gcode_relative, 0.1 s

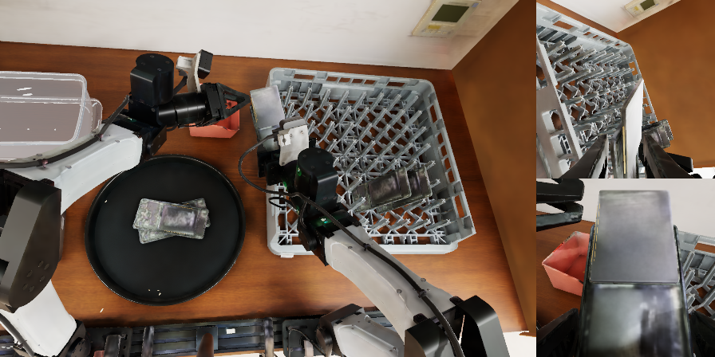R 384 -128 182, 90 24 -35, 28 -96 6, 73. L 448 -51 221, 39 -90 -22, -33 -36 88, 24. Camera 48 -12 760, 39 -15 -91, -3 -99 15

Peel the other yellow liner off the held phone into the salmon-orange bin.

T1 G91 G1 X-0.9 Y-0.4 Z-2.1 A0.0 B0.3 C-0.1 S53.7
T2 G91 G1 X-0.6 Y0.1 Z-0.3 A0.0 B0.0 C0.0 S24.7
